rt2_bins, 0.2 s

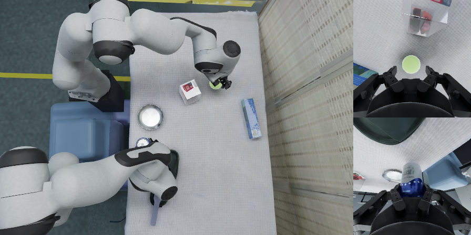R 268 -77 108, -39 59 -70, -83 -55 0, 63. L 628 250 79, -1 0 -100, -59 81 0, 84. Camera 426 -173 1243, 0 19 -98, 100 -1 -1

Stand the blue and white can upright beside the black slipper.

0 129 128 121 128 128 128 187 129 128 122 128 128 128 2
